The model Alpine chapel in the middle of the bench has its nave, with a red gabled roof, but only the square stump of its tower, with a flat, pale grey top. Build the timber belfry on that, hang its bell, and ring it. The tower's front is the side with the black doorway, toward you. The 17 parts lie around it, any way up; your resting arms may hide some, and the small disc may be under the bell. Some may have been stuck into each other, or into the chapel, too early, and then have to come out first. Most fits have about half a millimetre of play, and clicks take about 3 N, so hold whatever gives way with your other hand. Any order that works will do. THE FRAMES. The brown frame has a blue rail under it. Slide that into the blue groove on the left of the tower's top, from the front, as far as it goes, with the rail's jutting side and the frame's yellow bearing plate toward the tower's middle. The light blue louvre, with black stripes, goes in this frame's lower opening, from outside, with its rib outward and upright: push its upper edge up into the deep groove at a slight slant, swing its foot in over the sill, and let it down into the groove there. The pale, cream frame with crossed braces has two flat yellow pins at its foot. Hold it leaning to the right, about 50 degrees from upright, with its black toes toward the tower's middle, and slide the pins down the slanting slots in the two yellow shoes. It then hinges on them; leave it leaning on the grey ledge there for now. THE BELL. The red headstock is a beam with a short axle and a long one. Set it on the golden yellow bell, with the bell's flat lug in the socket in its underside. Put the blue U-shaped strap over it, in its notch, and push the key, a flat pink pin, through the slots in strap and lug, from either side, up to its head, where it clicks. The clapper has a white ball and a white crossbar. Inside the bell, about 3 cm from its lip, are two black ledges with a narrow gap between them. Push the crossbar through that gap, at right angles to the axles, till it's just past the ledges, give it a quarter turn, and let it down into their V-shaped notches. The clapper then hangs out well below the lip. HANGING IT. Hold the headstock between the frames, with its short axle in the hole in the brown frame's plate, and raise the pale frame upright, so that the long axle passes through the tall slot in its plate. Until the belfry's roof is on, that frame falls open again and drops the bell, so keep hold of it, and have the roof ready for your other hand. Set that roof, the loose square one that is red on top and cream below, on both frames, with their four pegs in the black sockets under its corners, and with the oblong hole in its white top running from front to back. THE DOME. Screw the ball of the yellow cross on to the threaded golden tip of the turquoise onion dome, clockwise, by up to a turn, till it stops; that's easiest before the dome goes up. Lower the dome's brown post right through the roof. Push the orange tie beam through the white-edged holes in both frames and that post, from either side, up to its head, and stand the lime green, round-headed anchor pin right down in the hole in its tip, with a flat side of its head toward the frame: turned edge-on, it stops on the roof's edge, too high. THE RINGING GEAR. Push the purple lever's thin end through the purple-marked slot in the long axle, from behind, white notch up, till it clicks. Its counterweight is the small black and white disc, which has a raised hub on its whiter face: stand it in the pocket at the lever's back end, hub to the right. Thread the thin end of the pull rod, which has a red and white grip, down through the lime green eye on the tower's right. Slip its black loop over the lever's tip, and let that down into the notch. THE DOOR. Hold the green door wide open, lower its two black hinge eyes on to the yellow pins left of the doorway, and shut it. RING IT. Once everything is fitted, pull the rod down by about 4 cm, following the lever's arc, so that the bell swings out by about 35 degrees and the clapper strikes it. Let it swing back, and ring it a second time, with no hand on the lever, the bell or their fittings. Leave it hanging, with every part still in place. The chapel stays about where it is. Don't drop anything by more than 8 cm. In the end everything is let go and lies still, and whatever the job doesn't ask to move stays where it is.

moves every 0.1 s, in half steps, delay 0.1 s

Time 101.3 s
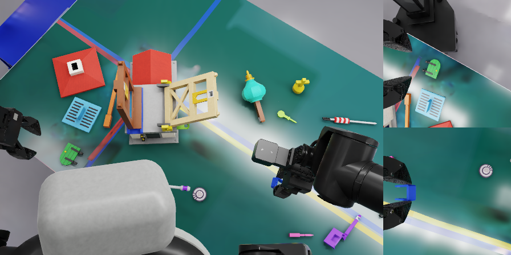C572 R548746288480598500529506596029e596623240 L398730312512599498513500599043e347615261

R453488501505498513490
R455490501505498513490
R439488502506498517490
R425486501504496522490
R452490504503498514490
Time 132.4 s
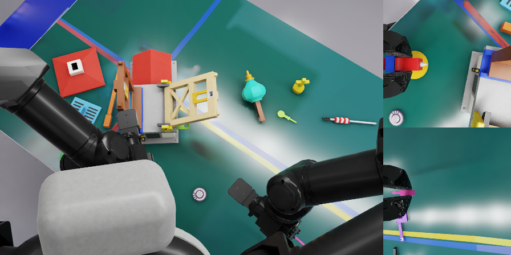C572 R558755261528596494583478552010e589629263 L464757294499600500598501520022e411630312

R459520571537598519492e561546386
R459518578533600524492e550564386
R457516580527602525492e539580392
R453516579522600526492e526600405
R445518572514596530492e512612420
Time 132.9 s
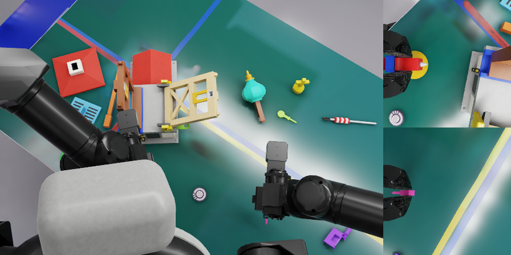C572 R547759278508600503595493470010e599644240 L464757294499600500598501520022e411630312

R435520564507590533492e497620435
R420520559501582536492e484624460
R407518547493572536492e473624477
R395514535485560538492e462622493
R384508530483550536492e455612511
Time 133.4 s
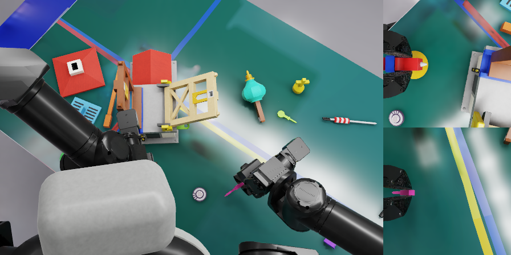C572 R526764291479598503551513415009e595673230 L464757294499600500598501520022e411630312

R380502524480540533492e449602522
R378494514478530531492e447588531
R388488510479522527492e450572535
R401486504482514522492e456556533
R418486498485510517492e461542530
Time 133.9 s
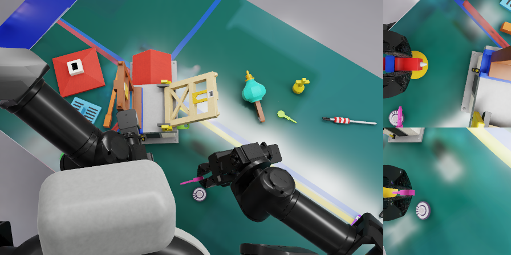C572 R498762294455589494524505403010e584694235 L464757294499600500598501520022e411630312

R440488498488506511492e472530524
R465494499493502506492e483518516
R486498501e493506506
hold
hold
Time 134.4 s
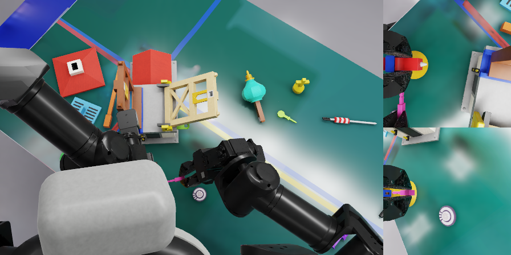C572 R490761293450586490521501402010e579699239 L464757294499600500598501520022e411630312

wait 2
R496502499
R491500498
R487500496
R487498496
R485498497
R487498498
